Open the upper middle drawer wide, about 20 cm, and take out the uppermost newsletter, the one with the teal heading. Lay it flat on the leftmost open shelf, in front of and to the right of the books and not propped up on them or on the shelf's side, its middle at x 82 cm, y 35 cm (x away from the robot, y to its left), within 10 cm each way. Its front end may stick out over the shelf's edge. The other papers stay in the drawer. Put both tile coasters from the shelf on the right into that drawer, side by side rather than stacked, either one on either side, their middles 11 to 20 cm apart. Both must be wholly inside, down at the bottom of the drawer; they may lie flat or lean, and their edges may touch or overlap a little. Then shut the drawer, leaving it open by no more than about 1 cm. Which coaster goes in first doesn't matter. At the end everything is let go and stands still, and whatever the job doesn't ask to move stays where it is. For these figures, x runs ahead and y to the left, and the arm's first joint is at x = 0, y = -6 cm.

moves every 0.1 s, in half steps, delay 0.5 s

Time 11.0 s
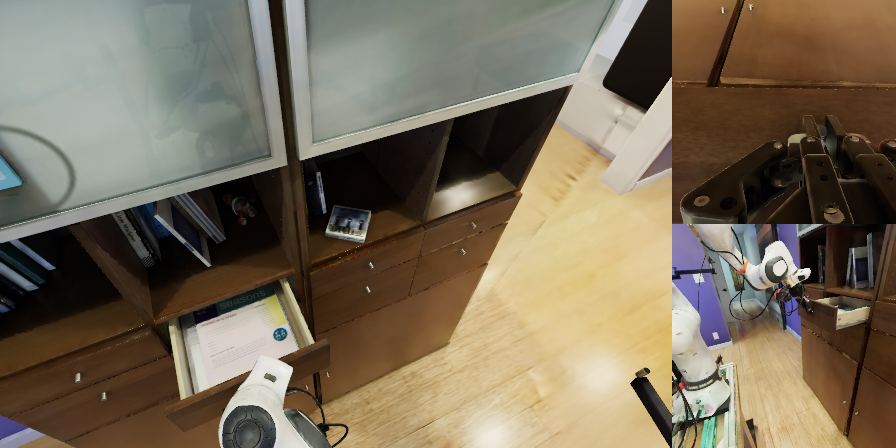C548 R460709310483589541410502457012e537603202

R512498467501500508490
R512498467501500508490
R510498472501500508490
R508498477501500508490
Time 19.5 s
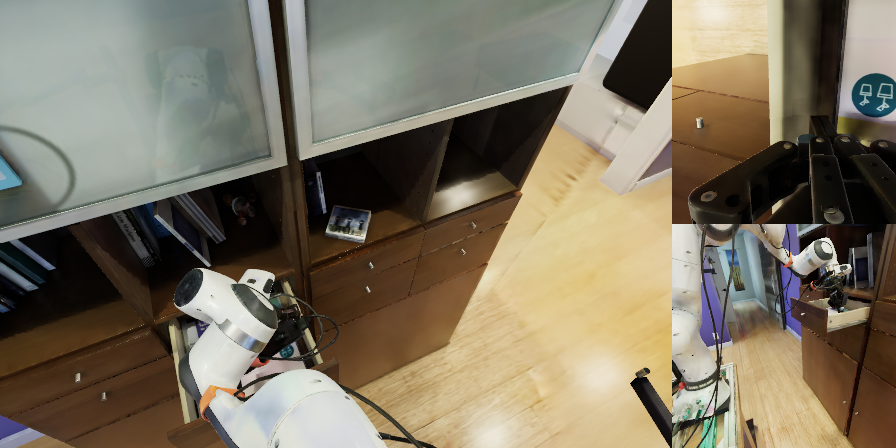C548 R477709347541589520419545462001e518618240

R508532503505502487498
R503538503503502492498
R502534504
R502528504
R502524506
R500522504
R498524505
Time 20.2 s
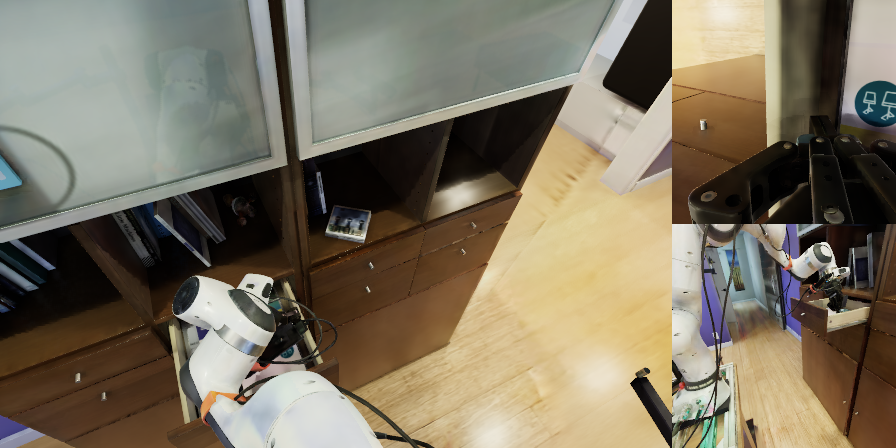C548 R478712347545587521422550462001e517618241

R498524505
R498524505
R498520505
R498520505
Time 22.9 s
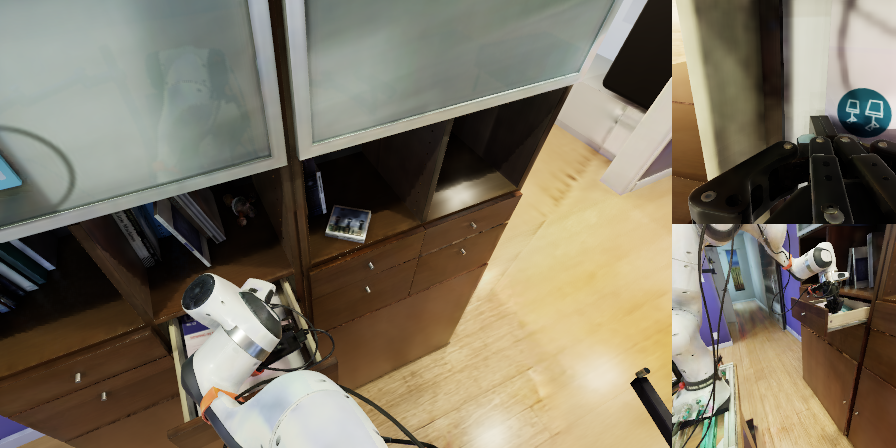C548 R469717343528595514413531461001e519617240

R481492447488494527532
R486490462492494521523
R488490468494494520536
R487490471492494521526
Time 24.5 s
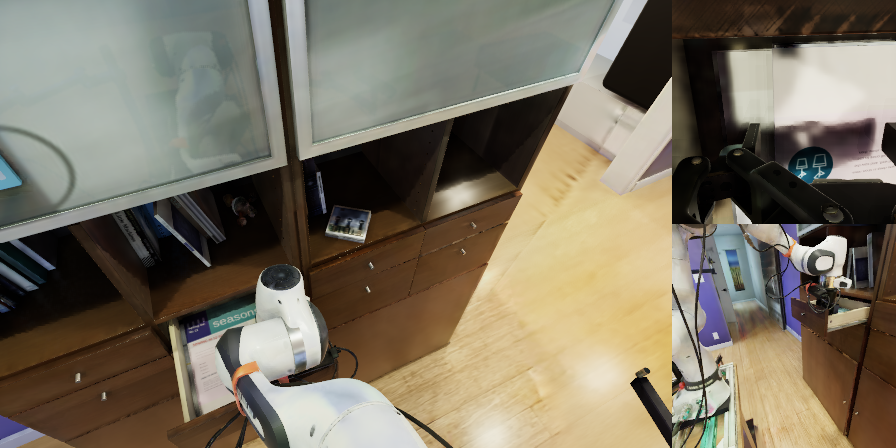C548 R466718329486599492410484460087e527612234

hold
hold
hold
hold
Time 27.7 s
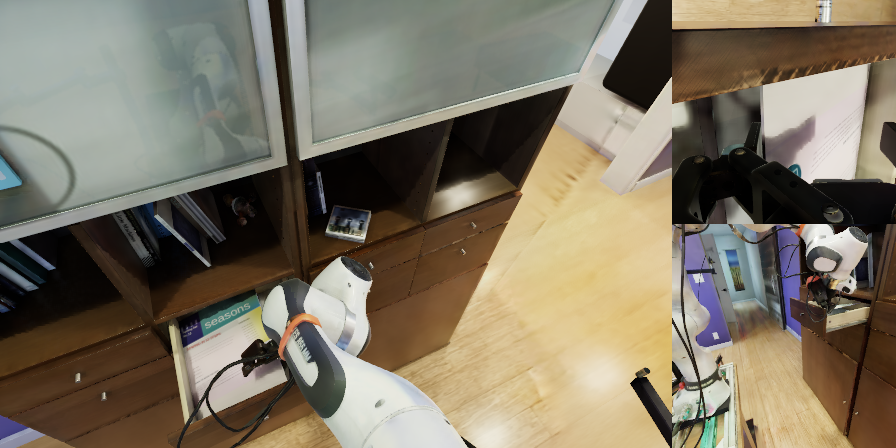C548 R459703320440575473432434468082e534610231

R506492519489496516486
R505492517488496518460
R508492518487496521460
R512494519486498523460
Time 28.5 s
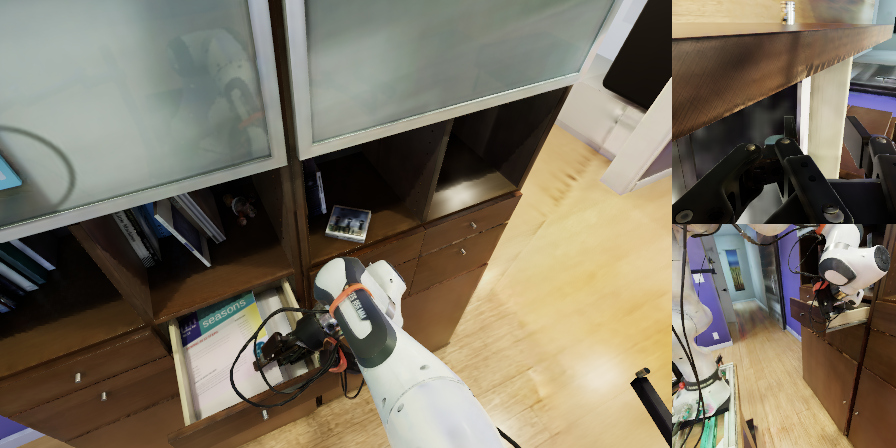C548 R461697321421549464456413479034e537613238

R498498510
R498498510
R500500509
R499502507
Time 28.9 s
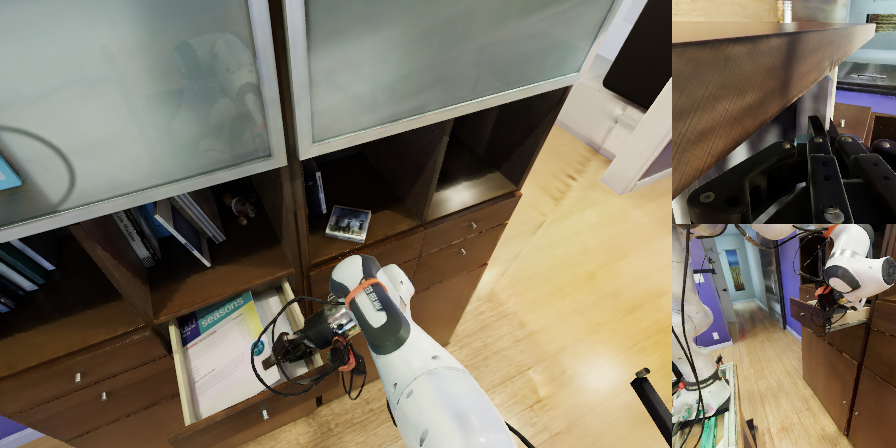C548 R463697322417541462463409482003e539615242

R498502505
hold
hold
R500502496
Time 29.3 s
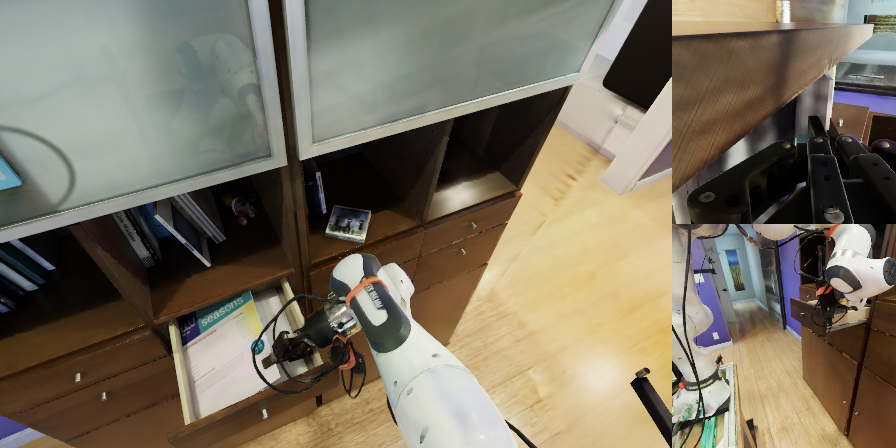C548 R463696322417540462464408482003e539615243

R500502496
R500500496
R503500497
R503500497
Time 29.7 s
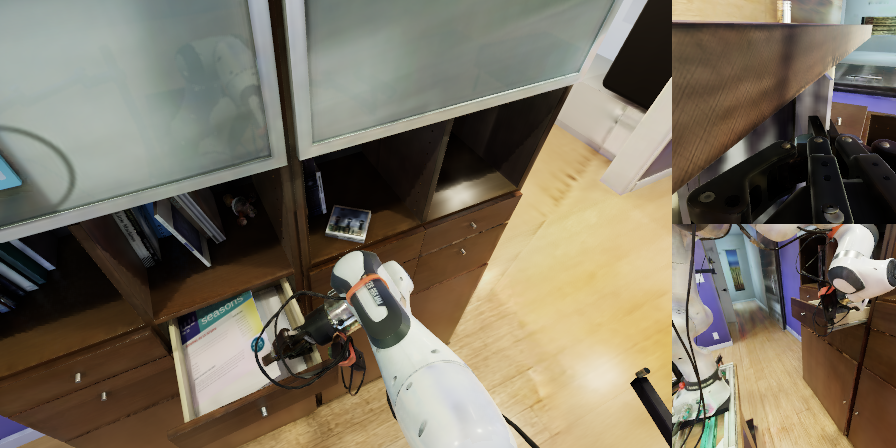C548 R463696324417540461464408482003e539616244

R503500497
R503502497
R503502497
R503502497
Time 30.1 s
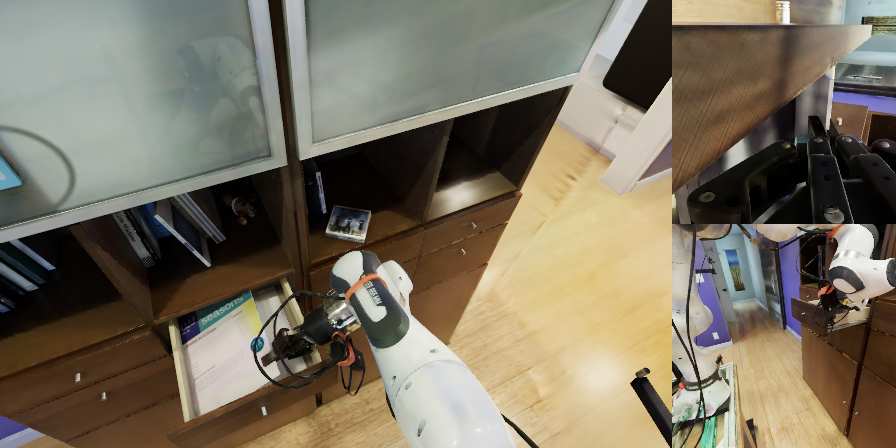C548 R463696324417540461464408483003e539616244

R503502497
R503502497
R503502497
R503502497
R503502497
R505490502488502503497
R509478507476506506497
R513468514466510508497
R511458526461514510497
R516452532459518511497
R520450535459520511497
R525444528461520510497
R528438520464520507497
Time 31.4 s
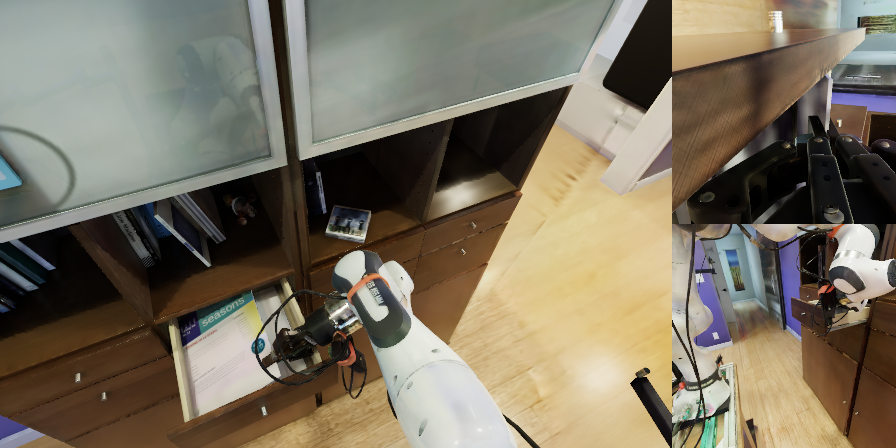C548 R464695322417538459463408490003e539616244

R524430500467516510497
R517422484472512512497
R502418460479510516497
R491418439484508518497
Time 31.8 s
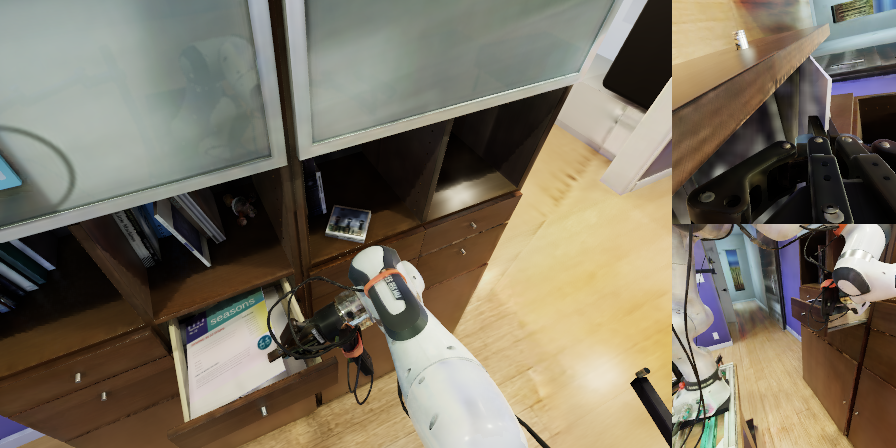C548 R467690324413528460464407511003e541617245

R477430423495506518497
R468440416502504514497
R467452425507504512497
R455460426516502511497
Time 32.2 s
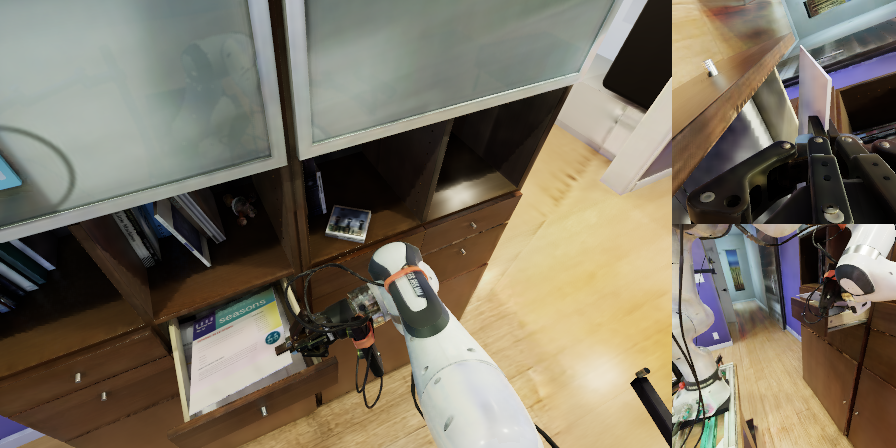C548 R471681323410520460468410528003e543616243

R445466428521498513497
R439472430525498513497
R427480438524500511497
R422488445526502510497
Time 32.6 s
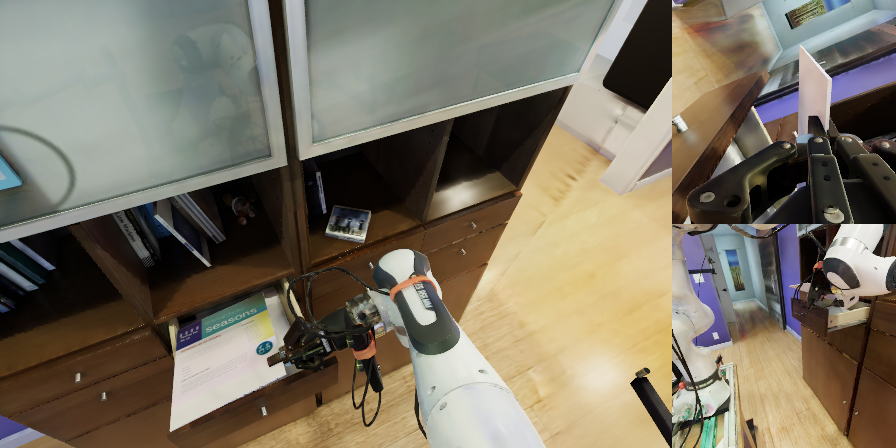C548 R469672313410513459472409532003e542611235

R416492451526504509497
R411496456526504509497
R411498460525506507497
R410500463525506507497
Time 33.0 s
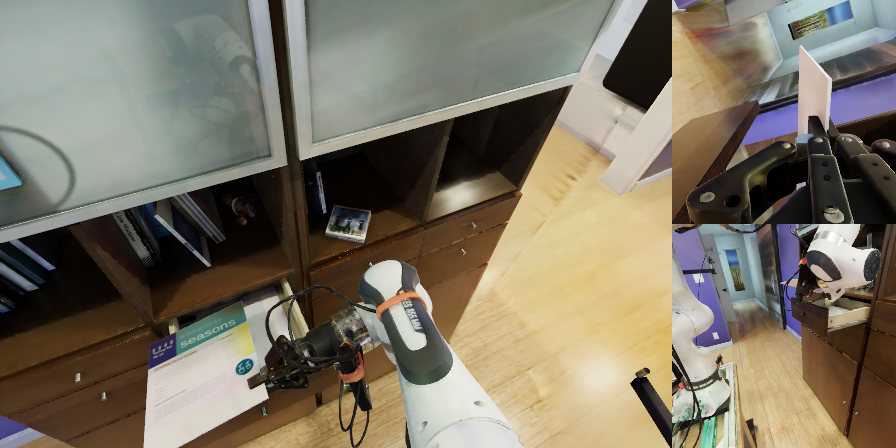C548 R462667301411513455474407524003e539607225

R433500477518508507497
R432500479518508507497
R428500479518508507497
R415502476518508507497
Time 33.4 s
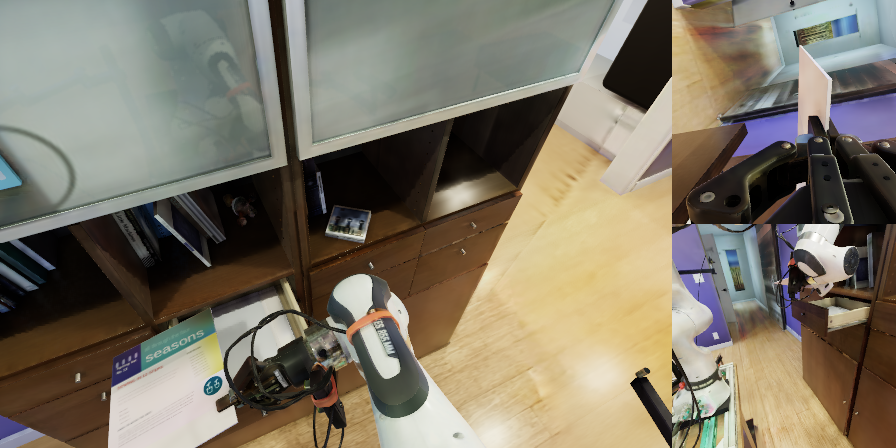C548 R451666291413515454476404514003e537605218

R431502482516508506497
R429502481515508504497
R425500482515508504497
R418500481515508504497
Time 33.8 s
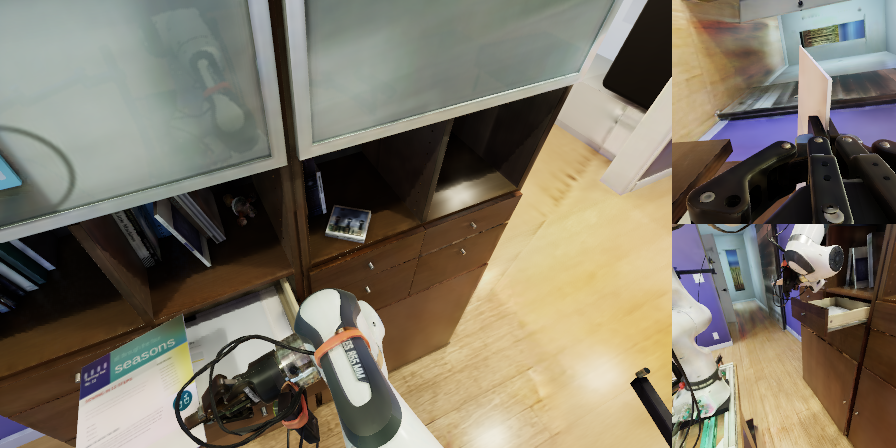C548 R440665285413518454476403507003e535605213

R431500486513506505497
R436500488512506503497
R444498496511508504497
R448496501511508504497
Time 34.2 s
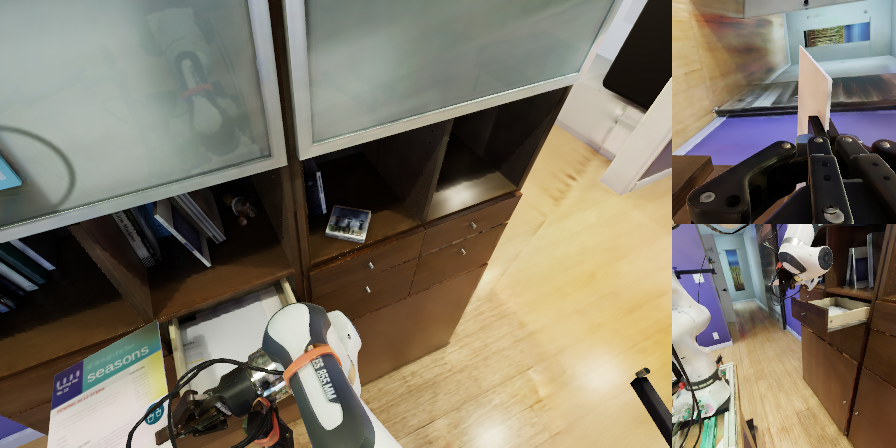C548 R430666280413520454477403502003e533604210

R451496504509506505497
R457494506509506505497
R461492510508506508497
R462490512508506508497
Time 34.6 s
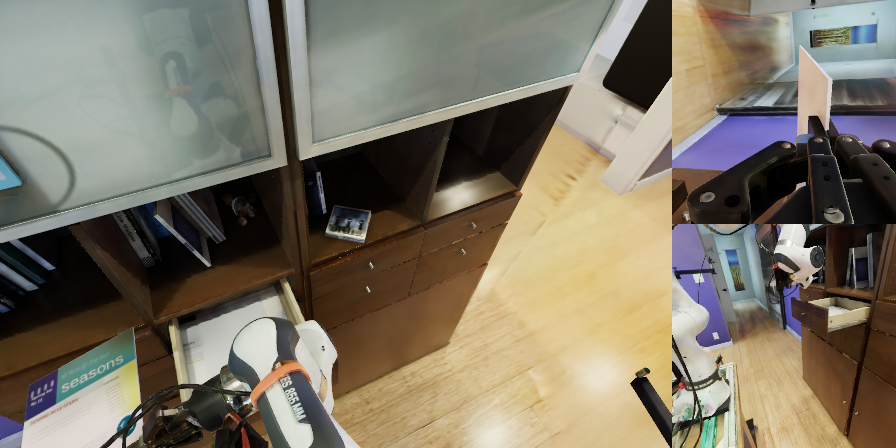C548 R420666275414523455476403498003e532604208

R462492514508506508497
R462492514507506506497
R462492512507506506497
R465492515507506506497
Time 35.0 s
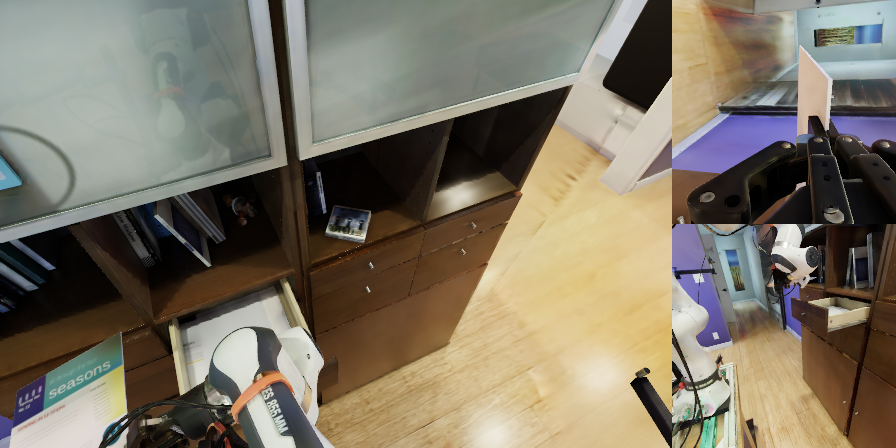C548 R416667272414524455475403496003e531604208

R470492517505506507497
R476492519505506507497
R479492522503506507497
R479492522503506507497
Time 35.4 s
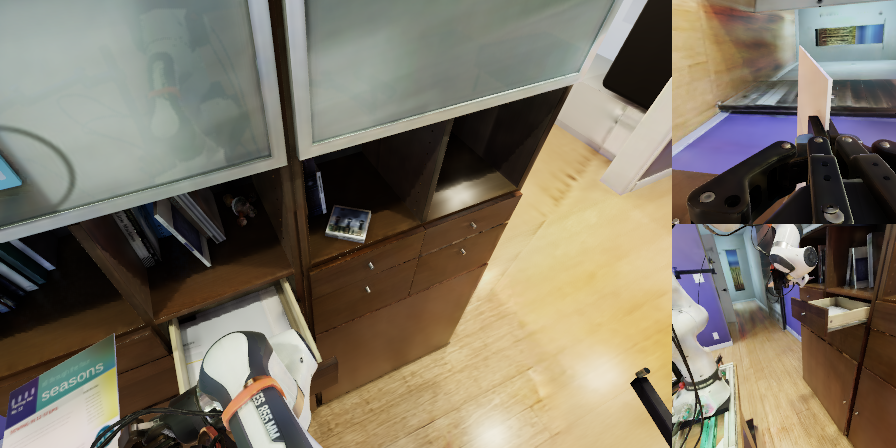C548 R413667271414525456475403495003e531604207

R479492522503506507497
R481494517503504507497
R486498513
R492500508
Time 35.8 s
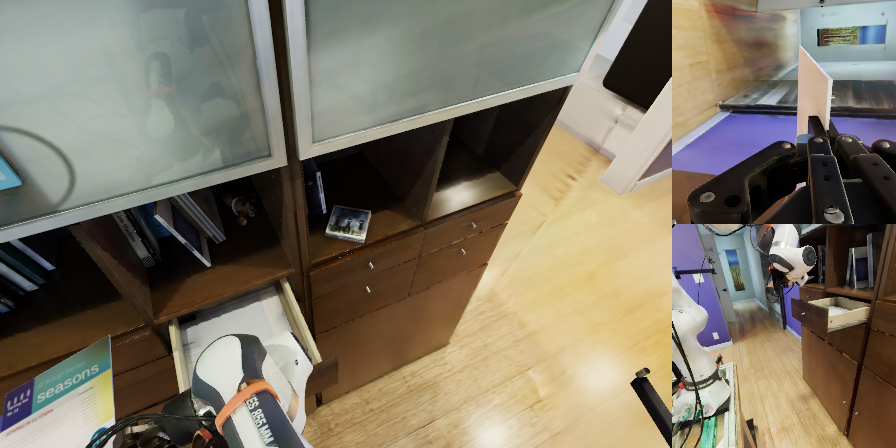C548 R412667270414525456475403494003e530604207

R498500505
hold
hold
hold
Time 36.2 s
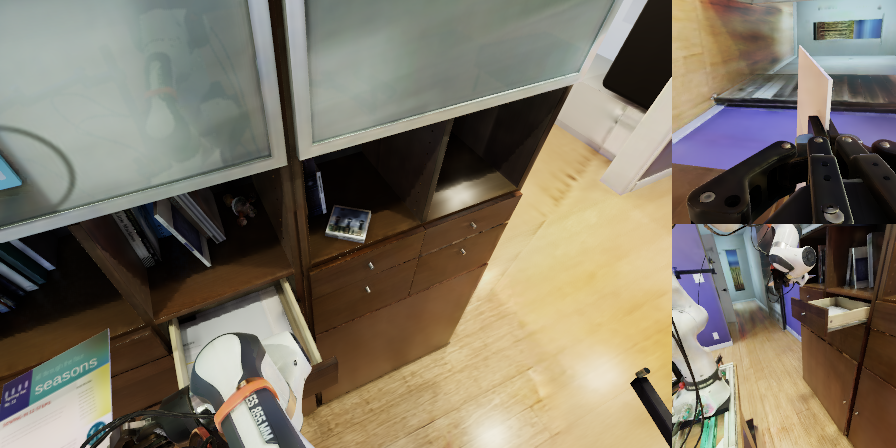C548 R410666272412524458477403493003e530604208

hold
hold
hold
hold
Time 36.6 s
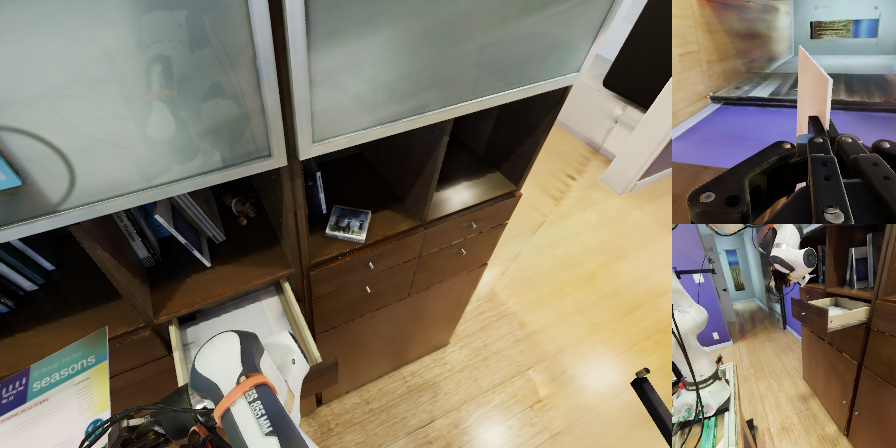C548 R409666273412523458478403493003e530605210

hold
hold
R501500497
R503500497
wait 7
R491502524
R479504553
R467504575
R454508596
R448514607
R447516610
R445516611498498494497
R444516612498498494497
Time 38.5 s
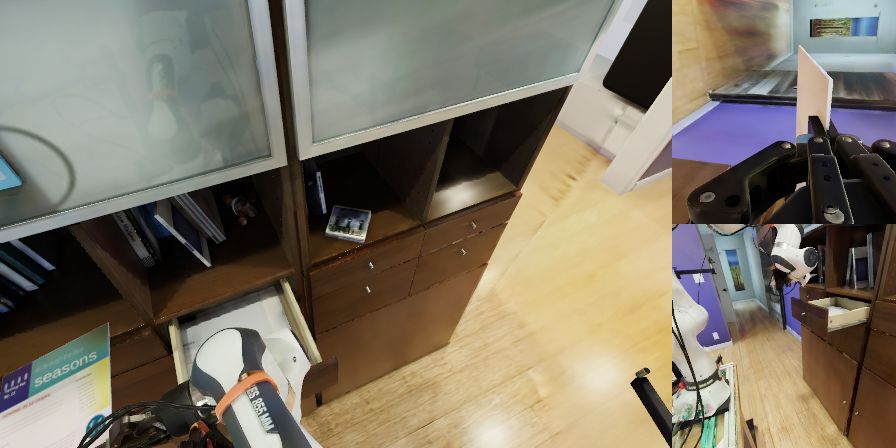C548 R409665276411522459479403493003e530605211

R445516604498498494497
R443520605498498494497
R443524605498498494497
R449526589499498494497
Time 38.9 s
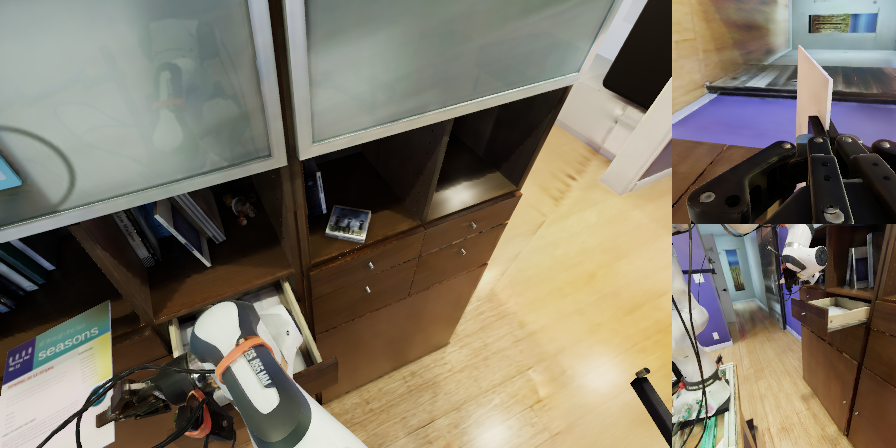C548 R404665288411522460480402492003e528608223

R450530587499498494497
R453532583499498492497
R455530578499500492497
R462528564499500492497
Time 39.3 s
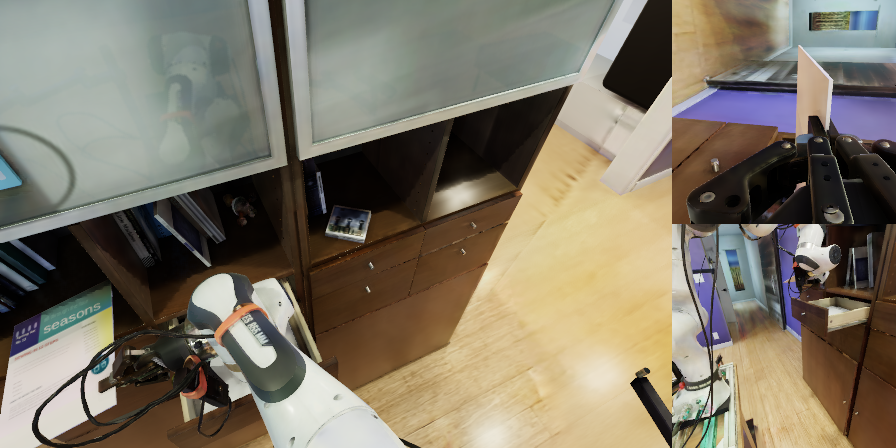C548 R399665301411522460479403492003e525613235

R467536554500500491497
R471542543500500491497
R473546538500500491497
R477542532500500491497
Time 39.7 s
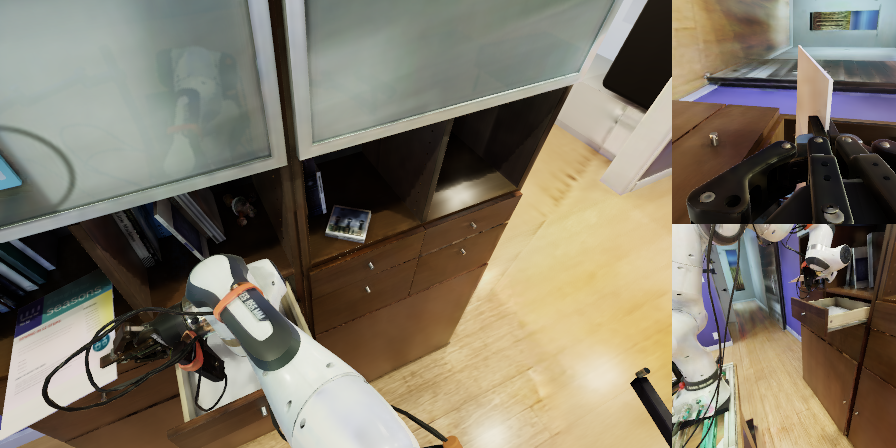C548 R395666312412522459479403492003e523619245

R478544525500500491497
R482544519500500491497
R483546516502500490497
R485548515502500490497
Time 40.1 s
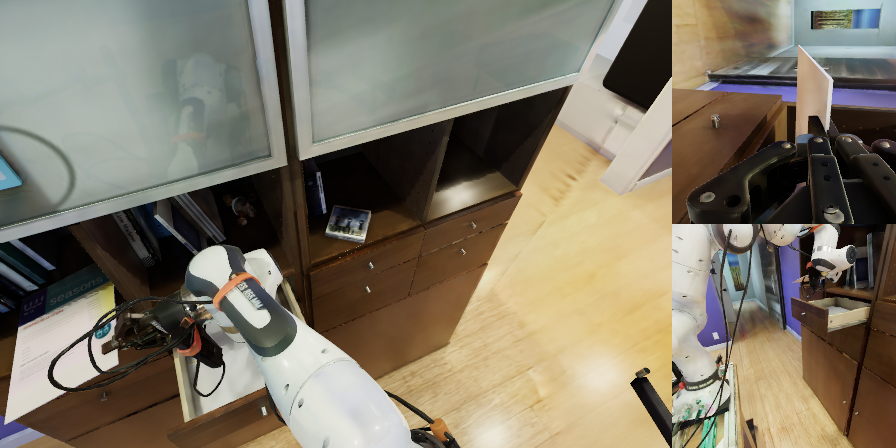C548 R392667317412523459479403492003e521624251

R485548515502500490497
R486542513503500492497
R486538513503500492497
R486534513503500492497
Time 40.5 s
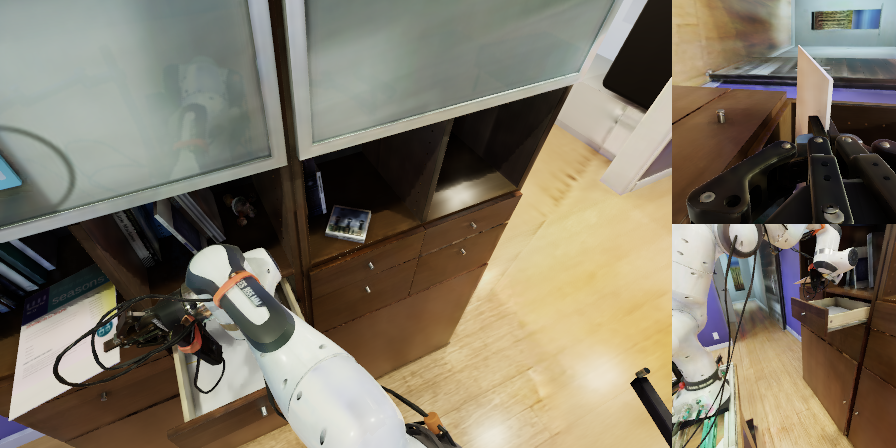C548 R392670319412523459478403492003e520626253

R486532513503500492497
R486532513504500494497
R486532513504500494497
R487528510504500494497
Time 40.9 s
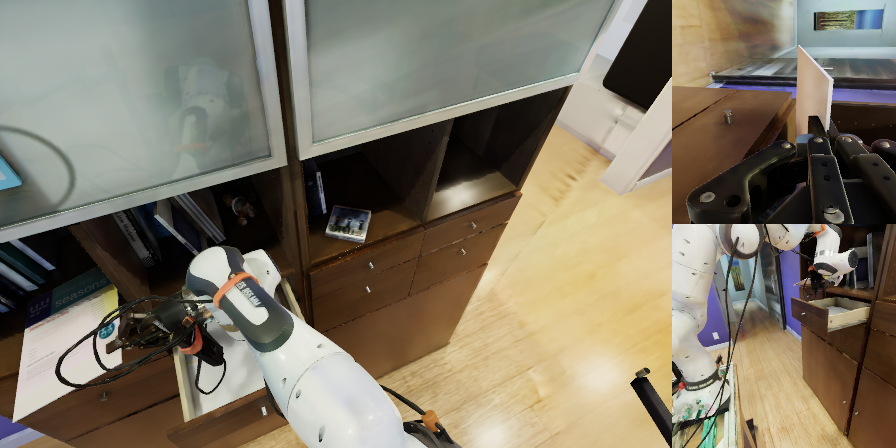C548 R391672319412524458478403492003e519627253

R491518508
R494512507
R500506504
hold
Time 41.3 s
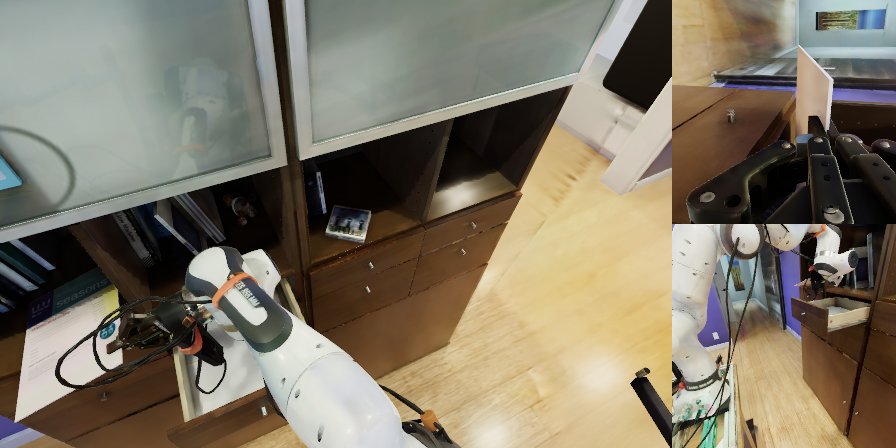C548 R391673320412525459477403491003e519627254

hold
hold
R504512498503506492514
R506526498507512486510
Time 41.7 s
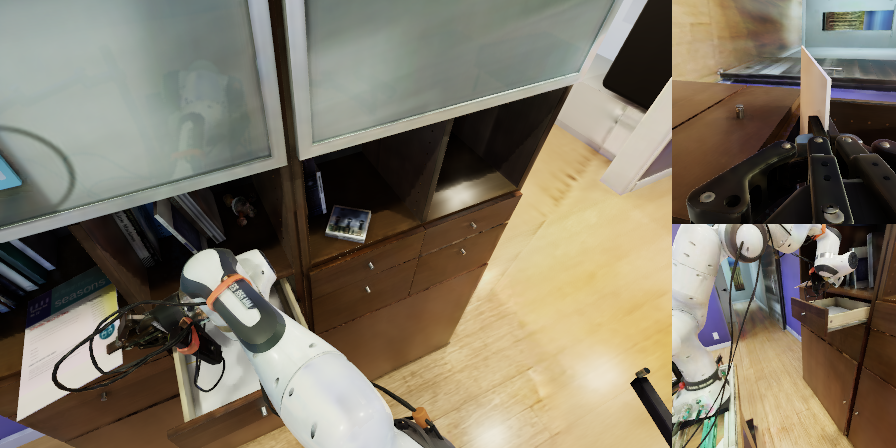C548 R389676321413527459475404490003e517629255

R507536495511514480522
R509538485511514476513
R513524479507510482510
R516520478506510484513
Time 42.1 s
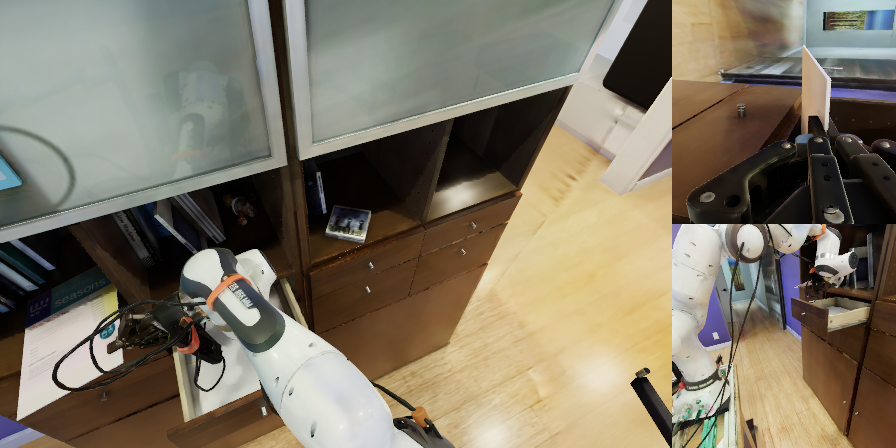C548 R389676321413527459475404490003e517629255

R522520480504510485512
R523524482504510485510
R522518480503508488500
R522516480502506488506
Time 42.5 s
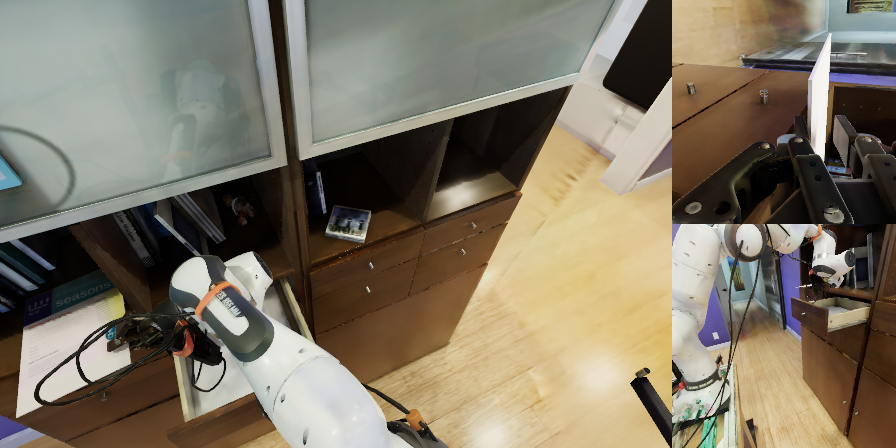C548 R388682324413537466466407487026e516628253

R524516481502506488506
R527516482502508488505
R528518484502508488500
R524514481502506490500
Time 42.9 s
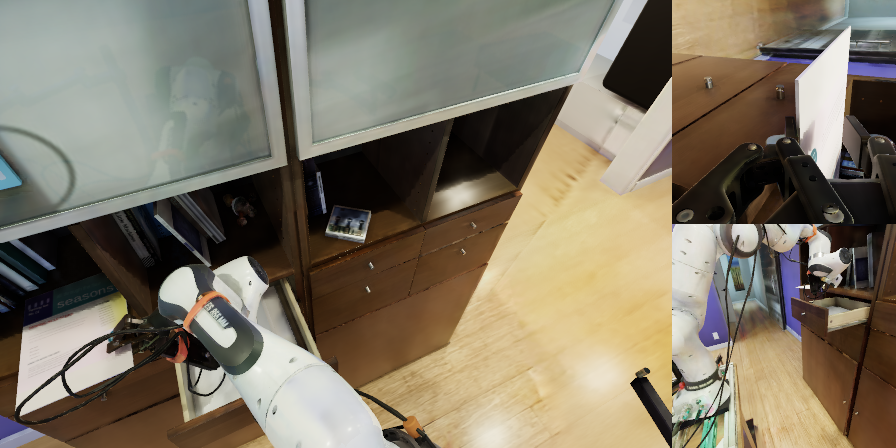C548 R388685324414543472459410487038e515626251

R521510478501502493500
R518506477
R518504477
R517504479
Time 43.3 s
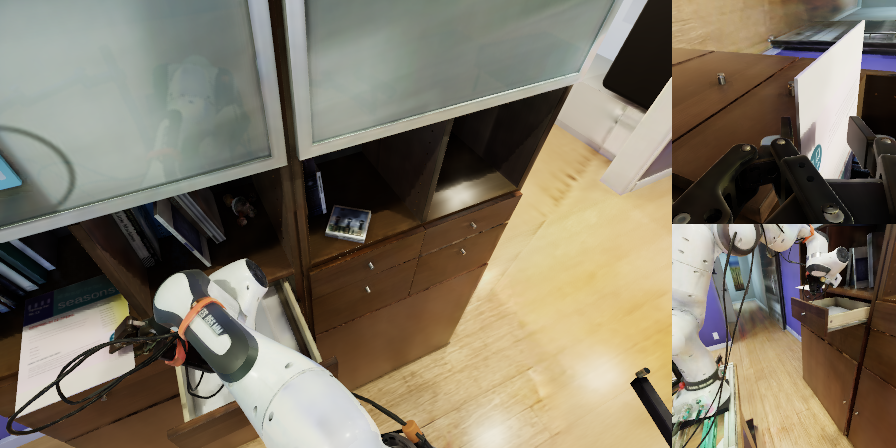C548 R389687324415547475455412487044e515625249

R517504479
R515504480
R511502484
R507502491
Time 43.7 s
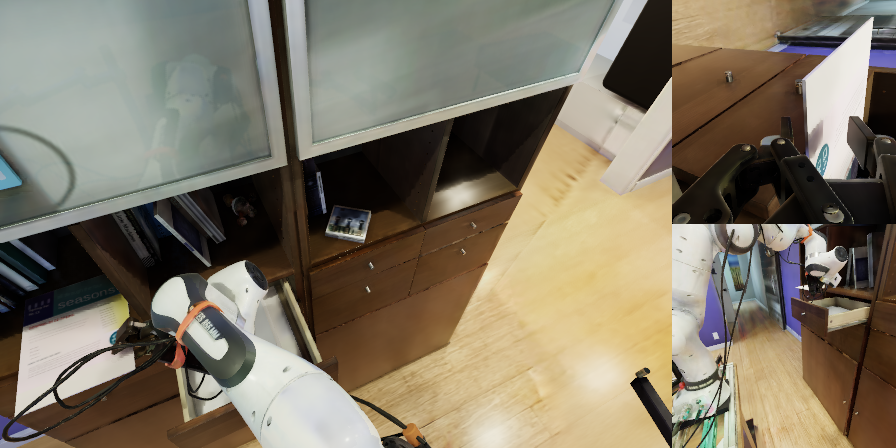C548 R390688324416549477453413487044e515624248

hold
hold
R498500505
R498498505
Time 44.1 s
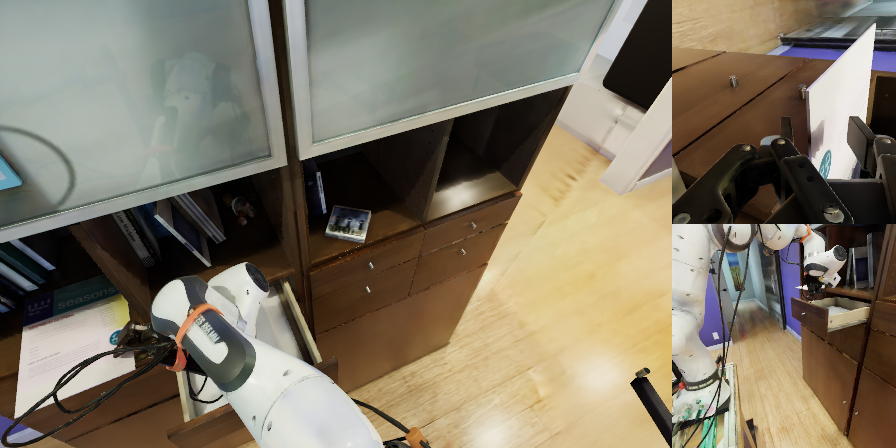C548 R392688323417550477452413487044e516623246

R495498504
R495498504
R494498502
R494498502
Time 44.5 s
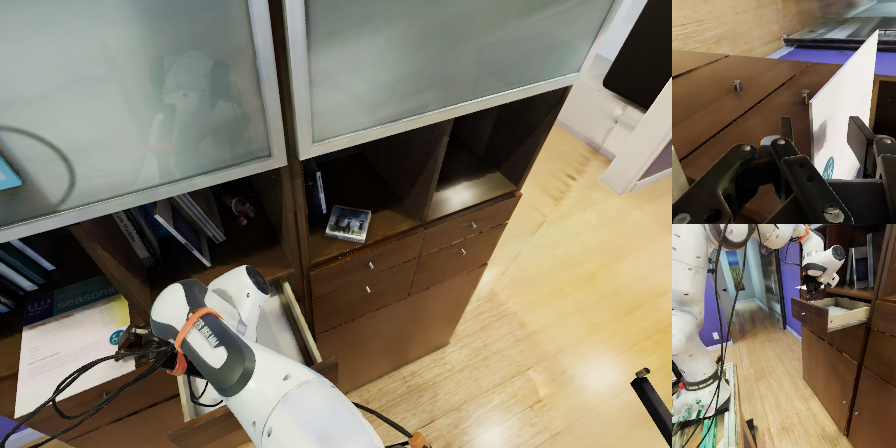C548 R393688321417551477451414487044e516621245

R494498502
R494498502
R494498502
R495498504
R495498504
R497498503
R496498502
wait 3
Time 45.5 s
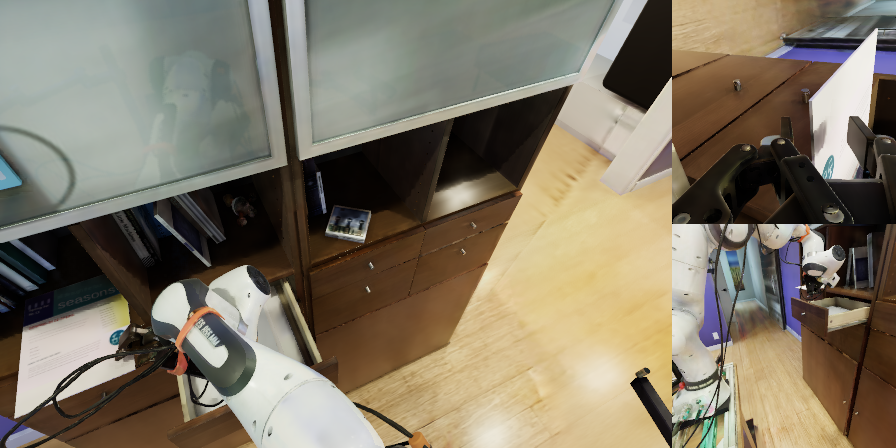C548 R393688322417551477451414488044e516621245

hold
hold
hold
R523496503501500497500
R545492509502500495500
